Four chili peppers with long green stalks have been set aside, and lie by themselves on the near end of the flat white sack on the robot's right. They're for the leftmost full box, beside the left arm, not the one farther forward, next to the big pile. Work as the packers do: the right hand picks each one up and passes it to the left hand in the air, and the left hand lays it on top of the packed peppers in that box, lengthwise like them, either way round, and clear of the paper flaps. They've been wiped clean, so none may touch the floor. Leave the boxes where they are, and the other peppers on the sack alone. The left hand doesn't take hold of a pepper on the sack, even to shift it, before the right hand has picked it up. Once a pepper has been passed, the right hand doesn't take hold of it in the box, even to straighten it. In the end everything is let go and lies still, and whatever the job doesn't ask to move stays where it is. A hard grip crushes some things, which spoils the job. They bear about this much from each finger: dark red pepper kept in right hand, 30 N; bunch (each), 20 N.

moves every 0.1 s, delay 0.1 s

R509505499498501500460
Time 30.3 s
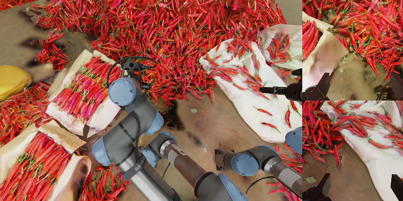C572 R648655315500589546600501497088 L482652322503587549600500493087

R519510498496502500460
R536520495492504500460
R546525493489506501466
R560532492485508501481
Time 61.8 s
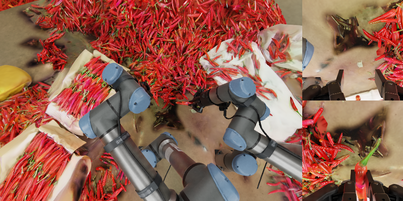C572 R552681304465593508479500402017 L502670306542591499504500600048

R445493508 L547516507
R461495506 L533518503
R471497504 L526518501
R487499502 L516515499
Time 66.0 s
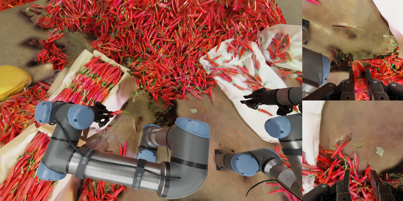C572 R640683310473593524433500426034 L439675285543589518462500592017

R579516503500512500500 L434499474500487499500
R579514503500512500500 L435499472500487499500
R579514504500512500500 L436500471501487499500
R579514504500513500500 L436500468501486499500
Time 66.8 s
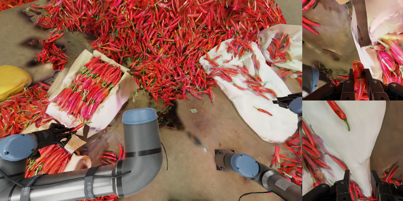C572 R694693311482594530414500448034 L395675264537587533434500575017

R580514503500513500500 L441503460501487499500
R579516503500512500500 L442504459501486499500
R579517502500512500500 L442504459501486499500
R578520503500512500500 L442505459501486499500
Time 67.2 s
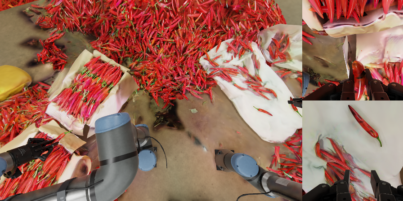C572 R724699312487593533407500463034 L373676250532586539422500563017

R577523503500513500500 L443506459501487499500
R575530502500513500500 L444509458501487499500
R573535502500512500500 L444510458501487499500
R567544501500508500500 L444513458501488499500
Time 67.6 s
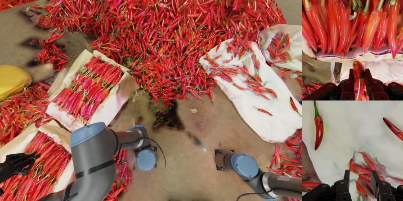C572 R755710313492593535402500480034 L350679233524585546412500547017

R562551502499505500500 L444516459501490499500
R544554501 L452520465501495500500
R532553501 L460523470
R517541499 L473521480
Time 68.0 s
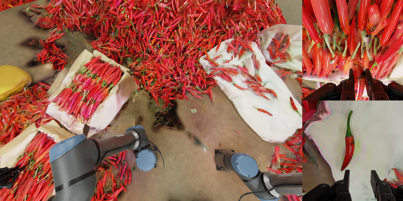C572 R771726314494594535401500484034 L333684221521585549408500539017

R512531499 L481518486
R505514499 L492510494
R503507499 L496505497
hold
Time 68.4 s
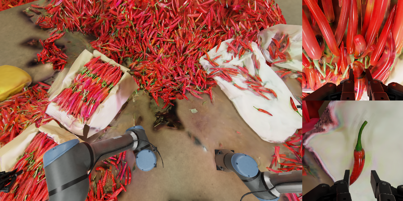C572 R775736314494594535401500484034 L327689217521585549408500539017

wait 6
R500505499 L500505500
R500511499 L500510500
R500517499 L500516501
R499519499 L500516501
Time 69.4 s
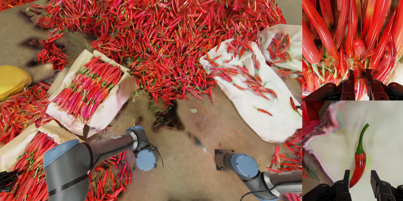C572 R776739313494594535401500484034 L327693216521585549408500540017

R499517499 L501515501
R499515499 L501512501
R499511499 L501508501
R499508499 L500505501
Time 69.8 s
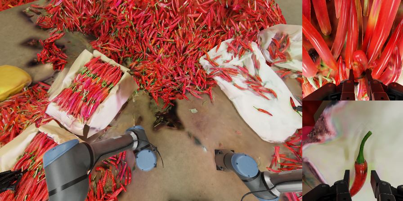C572 R776744313494594535401500484034 L327697216521585549408500539017

R499504499 L501503501
R499503500 L501502501
R499502500
R500502500
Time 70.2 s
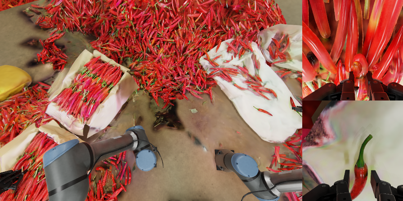C572 R776745313494594535401500484034 L327699216521585549408500539017

hold
hold
hold
hold
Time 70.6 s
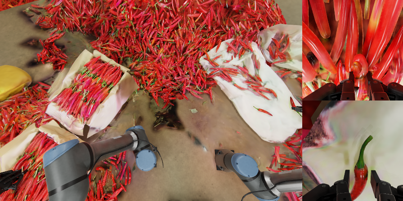C572 R776746313494594534401500484034 L327699216521585549408500539017

R499500500500499500485 L500499501500500500514
R499500500500499500485 L500499501500500500514
R499500500500500500486 L500499500500500500514
R500499500
